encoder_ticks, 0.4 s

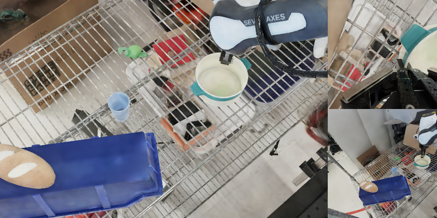R joints -16 54 7 -87 -7 139 -43, 684 -116 40, -2 3 -100, -60 80 4, 4. Camera 340 332 864, 35 -26 -90, -60 -80 0
1866,2657,2126,1056,1966,3625,1556,4

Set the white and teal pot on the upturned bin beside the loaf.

1858,2549,2137,1012,1977,3555,1553,0
